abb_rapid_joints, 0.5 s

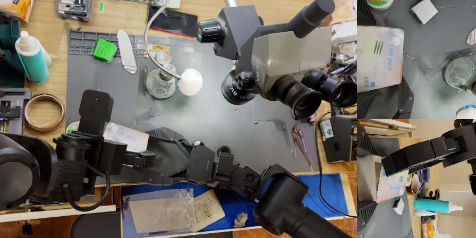R joints 10 -27 42 -101 -4 -5 25, 274 108 20, 31 91 -28, 95 -32 0, 76. L joints -8 72 -40 -132 106 38 38, 276 144 28, 21 -37 -91, -30 -91 30, 107. Camera 155 207 719, 26 -27 -93, -7 -96 26
T_ROB_R: MoveAbsJ [10.5,-27.0,41.9,-100.5,-4.2,-5.1,25.3], vmax, fine, tool0;
T_ROB_R: g_MoveTo 76.3;
T_ROB_L: MoveAbsJ [-7.7,72.1,-39.8,-131.9,105.9,38.0,38.5], vmax, fine, tool0;
T_ROB_L: g_MoveTo 107.4;

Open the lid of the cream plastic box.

T_ROB_R: MoveAbsJ [10.6,-27.1,42.1,-100.5,-4.0,-4.3,25.1], vmax, fine, tool0;
T_ROB_R: g_MoveTo 64.4;
T_ROB_L: MoveAbsJ [1.2,74.9,-44.4,-146.5,90.7,28.5,59.2], vmax, fine, tool0;
T_ROB_L: g_MoveTo 103.8;
